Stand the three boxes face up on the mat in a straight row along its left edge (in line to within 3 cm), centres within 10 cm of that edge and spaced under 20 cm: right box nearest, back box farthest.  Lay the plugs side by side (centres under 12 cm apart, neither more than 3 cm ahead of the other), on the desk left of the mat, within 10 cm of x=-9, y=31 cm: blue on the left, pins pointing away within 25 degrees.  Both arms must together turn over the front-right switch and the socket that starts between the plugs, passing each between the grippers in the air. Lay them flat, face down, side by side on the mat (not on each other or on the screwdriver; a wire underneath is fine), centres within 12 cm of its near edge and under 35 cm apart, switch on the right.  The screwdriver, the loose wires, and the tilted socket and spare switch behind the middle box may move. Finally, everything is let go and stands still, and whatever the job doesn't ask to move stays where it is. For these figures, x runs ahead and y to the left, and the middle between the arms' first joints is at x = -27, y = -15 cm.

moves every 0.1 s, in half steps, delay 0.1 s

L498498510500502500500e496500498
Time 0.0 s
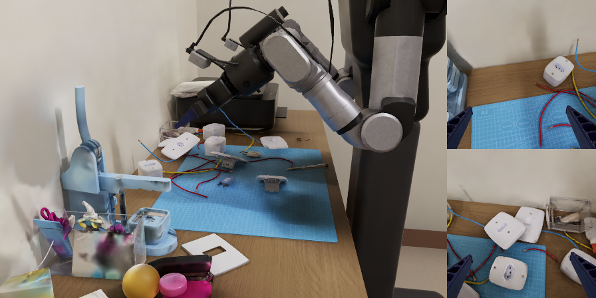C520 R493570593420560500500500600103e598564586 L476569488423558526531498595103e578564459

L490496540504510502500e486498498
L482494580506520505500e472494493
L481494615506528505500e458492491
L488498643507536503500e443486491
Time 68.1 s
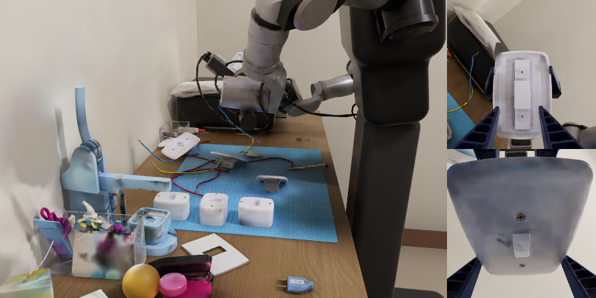C520 R509545552438459433555416501082e617557603 L514549541496499600554416501045e528497430

L500496524e505522494
L500496518e508524488
L499498515e506520492
L501498516e504516497
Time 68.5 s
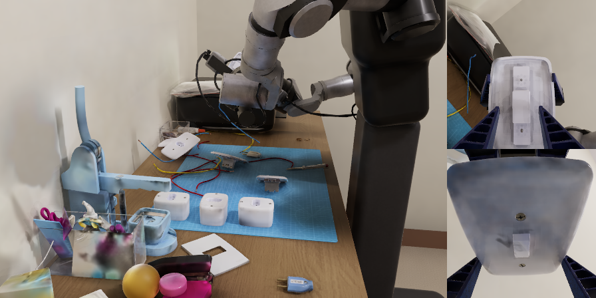C520 R509545552438459433555416501082e617557603 L514549545496499600555416501045e528500432

L501498512
L499498511e504514497
L499500511e504514497
L501500512e503514499
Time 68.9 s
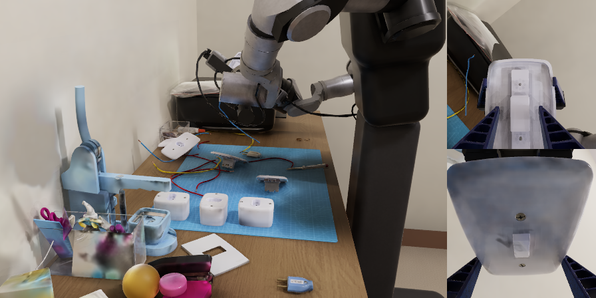C520 R509545552438459433555416501082e617557603 L514549547497499600555416501045e527501432

L500500509
L500498504502500501460
L500500500500498500460
L500500500500498500471
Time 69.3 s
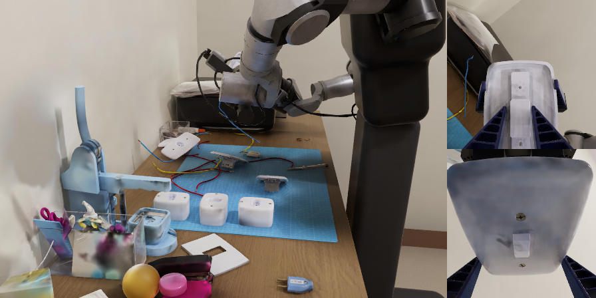C520 R509546552438459433555416501082e617557603 L514549549496498600555417501024e527502433

L503500499500500500481
L503500499500500500481
L501500498500500500481
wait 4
R500500500500500500522
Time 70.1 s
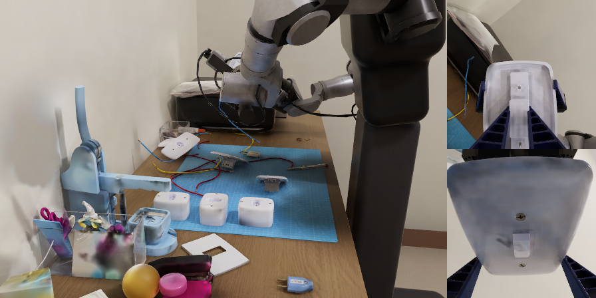C520 R509546552438459433555416501082e617557603 L514549549496498600555417501020e527502433

R500500500500500500522
R500500500500500500517
L503498504
L503498504
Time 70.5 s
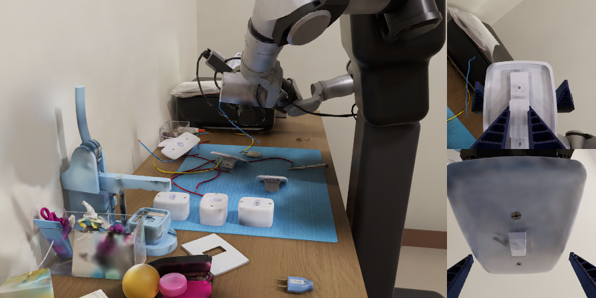C520 R509545552438459433555416501102e618557604 L513549548496499600555417501020e528502432

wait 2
R509482513 L506506478498500504490
R521462525 L508512455495498506490
R527470528514496502500 L516530457487492514490
R527490528527492504500 L525544470481490522490
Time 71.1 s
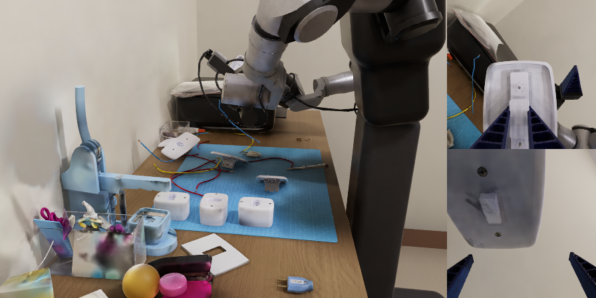C520 R512540556439461431555417498102e620554609 L514553542492504600562422508020e530501428

R512522517535492505500 L530546483480490524490
R500546500538490504500 L527544490479490526490
R493554497536490504500 L530544492478490523490e542542462
R494554495538490504500e470488526 L530544492478490523490e547552462
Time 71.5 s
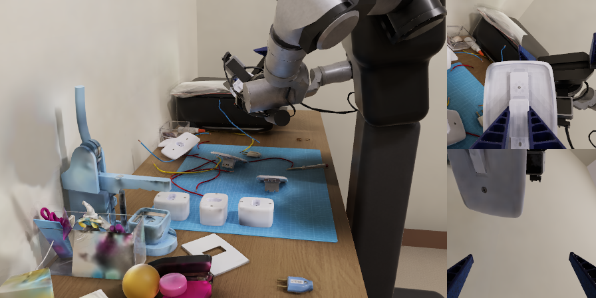C520 R513548558445479419559421481102e618548618 L519564539482519597575439526020e536505421

R494554495538490504500 L533544491480496524490
R491550500536490504500 L538550489477500525490
R493554497536488504500 L545554488474504523490
R493554497538490504500 L552556484470508521490
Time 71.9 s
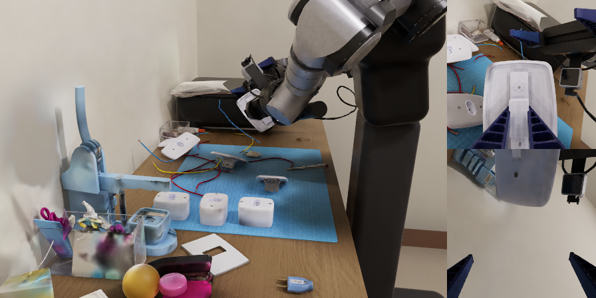C520 R512559557452501412563431465102e612544624 L525574536476531592584459536020e540510418

R493552497538490504500 L552554483469514519490
R495550497536490504500 L552548484473518516490
R493550497536490504500 L547542485473520514490e485492513
R494550495538488504500 L548542483473522511490e484492515
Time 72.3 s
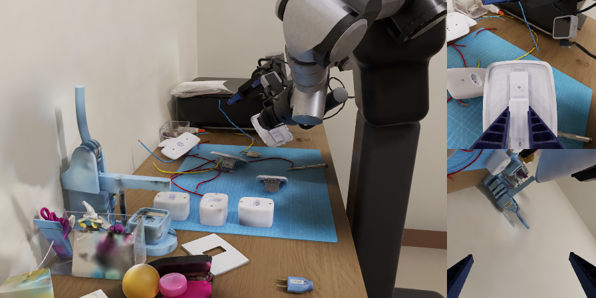C520 R511569557457521412567442453102e606540629 L534584532480546586592477533020e536508422

R494548495537488506500 L545536484475524510490
R495548496535490505500 L545536484474526508490
R495550496536490504500 L543536483474526508490
R495548496538488504500 L544534481474526508490e482496525
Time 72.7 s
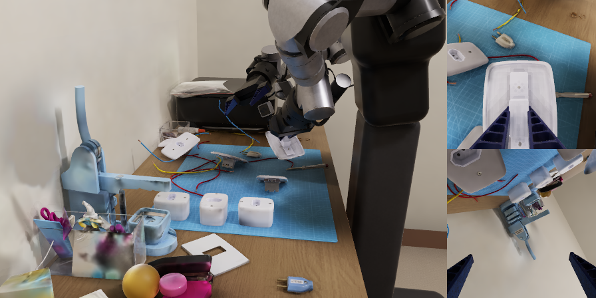C520 R510580556462544418572459444102e599535633 L543593528491562578598490520020e531505427

R494548495538488504500 L546534482473526505490
R494550495536488504500e461486504 L544530487475526506490
R495552496535488505500e461490497 L543534485474526508490
R494552495535488505500 L546536482475526506490
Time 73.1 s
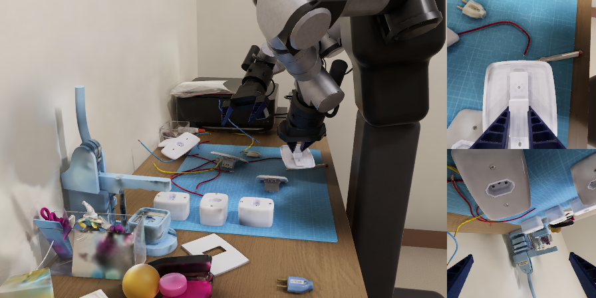C520 R508592556466564431578477441102e591530635 L552602524501577564600497501020e527506434

R495544496531490504500 L537538487480520504490e489528532
R495534496525492503500 L527540490487514505490
R499528493519494502500 L514538493489508504490
R500520496513496501500 L506530492492506503490
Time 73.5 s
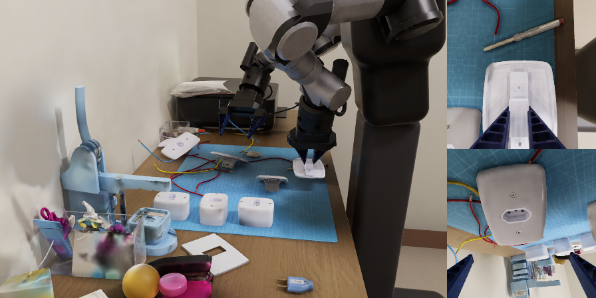C520 R507601556468576444581492442102e584529634 L560609522507584553599500488020e524511441

R502514496508496502500 L499526493495504502490e513530486
R498512499508496502500 L496526494e520536476
R499510497506498501500 L492522498
R498508499506498501500 L492518498
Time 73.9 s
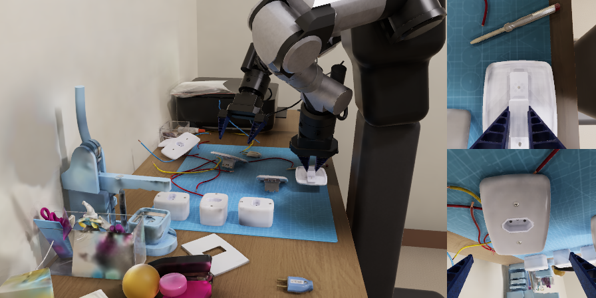C520 R507604556468579448583496444102e582530633 L561614521508586550599500485020e526516441

R500508500 L494516499
R498506499504498500500 L496514500e521528479
R499510502 L496514500e525530474
R500508500504498500500 L494516499
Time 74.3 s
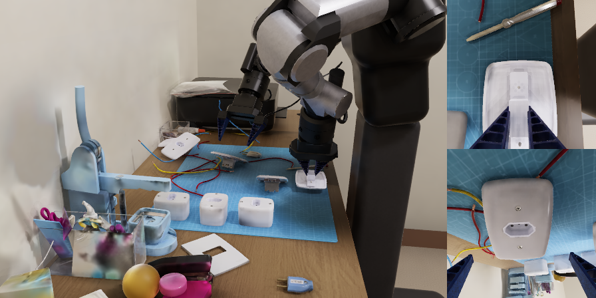C520 R506605555469581450583498445102e581530632 L561617521508586551599500484020e528520439

R499506502 L492512498
L494506499
L494504499e510510489
L494504499e510510489
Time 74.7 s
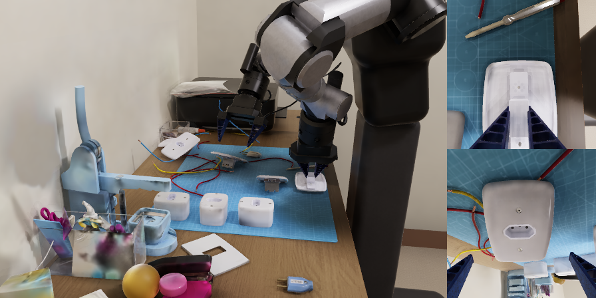C520 R506606555469582451584499445102e581531631 L561618521508586551599500484020e530522437

L493504497
L493504497
L495502497
hold
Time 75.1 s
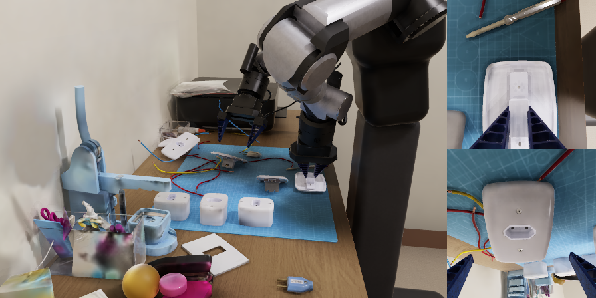C520 R506606556469582452584499445102e580531631 L561618521507586550599500485020e531523436

hold
hold
hold
hold
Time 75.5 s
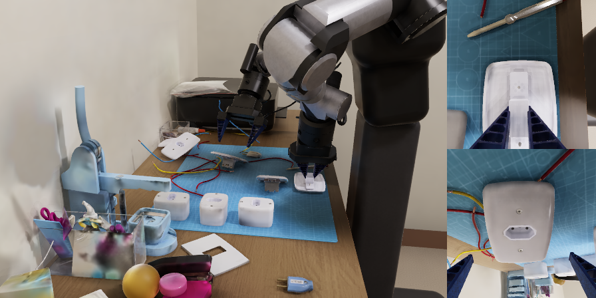C520 R506606556469582452584499445102e580531631 L560618520507586550599500485020e531523436

L500500500500500500525
L500500500500500500525
L500500500500500500519
hold
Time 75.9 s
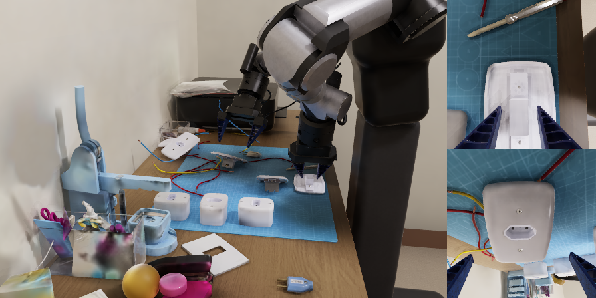C520 R506606556469582452584499445102e580531631 L560618520507586550599501485042e531523436

hold
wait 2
R494512493 L499478493
R491524487 L498458486
R492518489 L504460495
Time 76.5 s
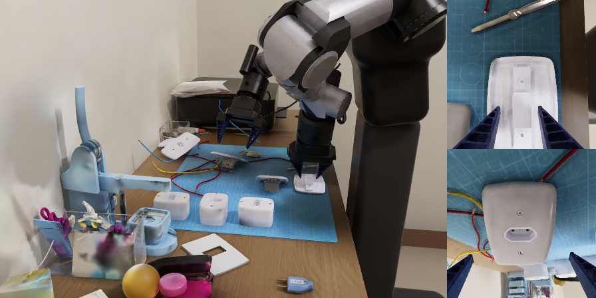C520 R506608555469582452584499446102e580532630 L559616519506587549599501486043e531521434

R493518492 L508466497e514494476
R491520491 L507466494e518498471
R494520490 L510468498
R492516494 L509472500
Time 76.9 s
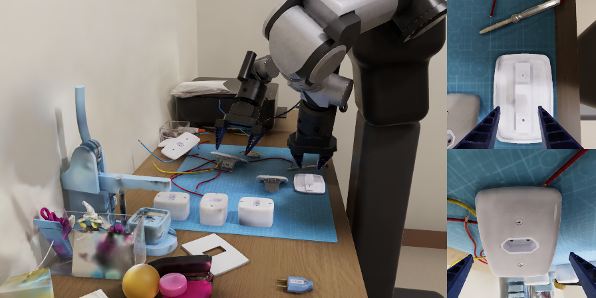C520 R504612553470582452584499446102e578535628 L559610516506587550599501486043e533518430

R495512496 L506476501
R497512496 L505484503e510504489
R495510496 L506490505e511512490
R497510496 L509494504
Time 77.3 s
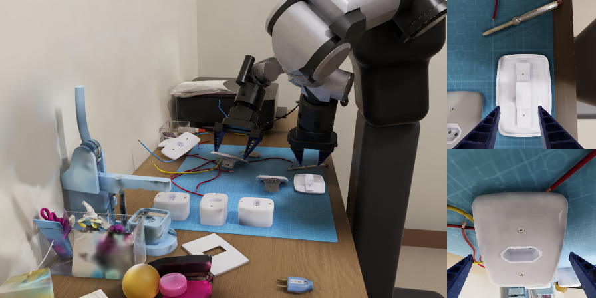C520 R503615552470582452584499446102e577536626 L559607516506587550599501486043e534516428

R497510496 L509494504
R497510496 L509494504
R497506496 L509494504
L505496503
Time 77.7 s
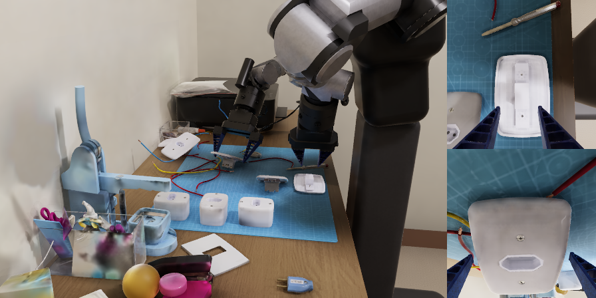C520 R503617551470582452584499446102e577537625 L559607516507586550599501486043e535517427

L504496502
hold
hold
hold
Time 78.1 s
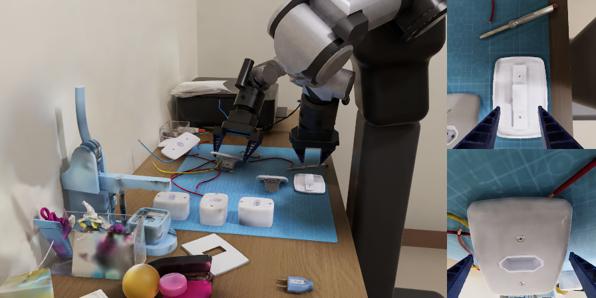C520 R503617551469582452584499446102e577538624 L560607516507586550599500485043e535517427

hold
R500500500499500502460
R500500500499500502460
R504502502500500500460
R503502504500500500460
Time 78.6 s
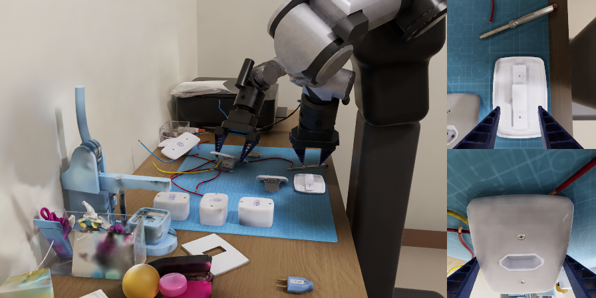C520 R502617550469581451584500446084e577538624 L560607516507586550599500485043e535517427

R501502503500500500460
R502502501500502500460
R502476501 L487490499497496496517
R503448499 L475478493494490493517
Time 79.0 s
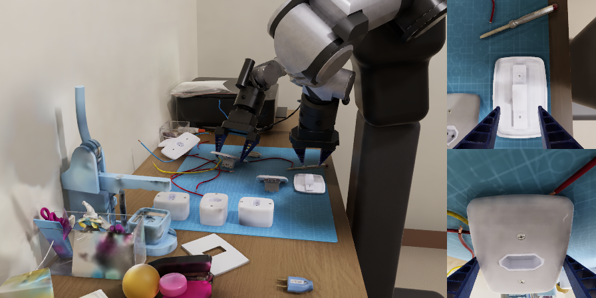C520 R503616551469582452583499445084e577537625 L560606516508586550599499486047e534516427

R496418480485502499490 L458462491493484488509
R497406468470504497490 L451452490492480485500
R497422468464508496490 L436446490493478486500
R500440467462508496490 L432446485495476482500
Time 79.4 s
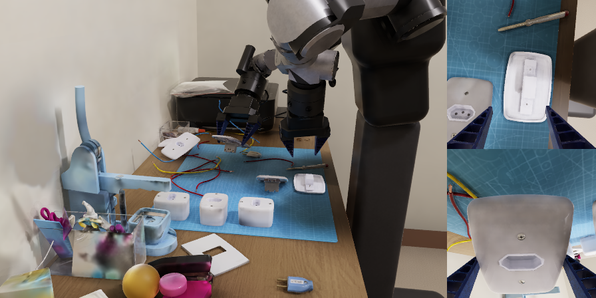C520 R504599546470573439581487443084e580534629 L552596513513588545599485500059e532502426

R504450469463508494490 L423446486499476484500
R500452471465510495490 L423444486501476483500
R501454470463510494490 L425444487505476480500
R501454470463510494490 L424444488508476479500
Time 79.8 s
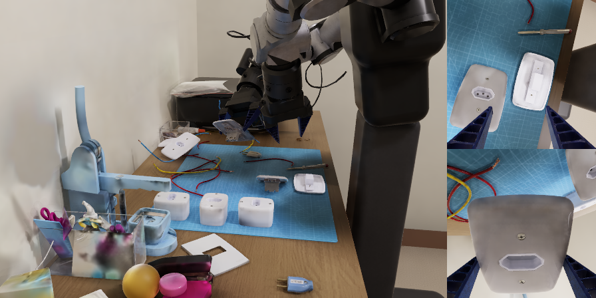C520 R505591540469558425578470445084e584536629 L542585510519586548595471514059e534491423

R500454471463510494490 L429448486511476481500
R500454471463510494490 L433452486516478481500
R502456472464510492490 L441456485517480479500
R502454472462508491490 L441456485518482480500
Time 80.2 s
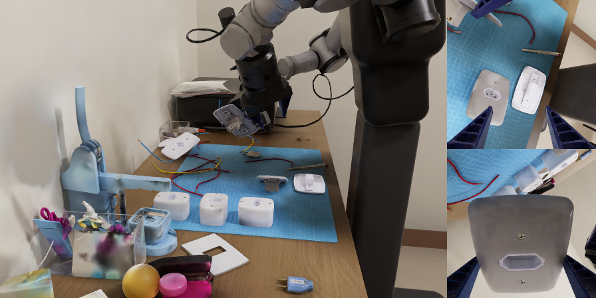C520 R506580533466535413571449452084e591545623 L529572508526575561585452523059e539488418

R502454472461508493490e532544455 L445458485520482481500
R501456474463510494490e534542452 L447462486522482482500
R501456474463510494490 L451464488523484484500
R501454474463510494490 L451466486523484484500
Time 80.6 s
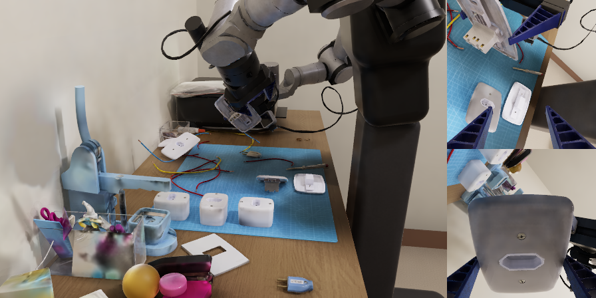C520 R507572527463515408567436463084e597552615 L522564507529561573576438521059e541491416

R501454474462510491490 L455466488526486483500
R502452472462508491490 L457468488526486483500
R502452472463508494490 L459470488525486485500
R504452473463510494490 L459470488527488486500e503550499
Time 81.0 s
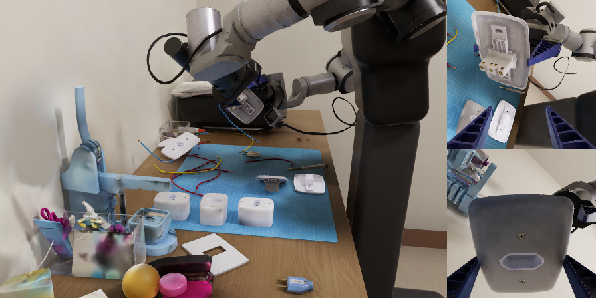C520 R508562521457491410561424478084e602558605 L514555505529542586566426514059e541496415

R504454473464510492490 L461472488525488485500e504556500
R505452471464508492490 L463474489524488487500
R503458475471506495490 L468478492520490490500
R503466479478504496490 L473486492515490492500
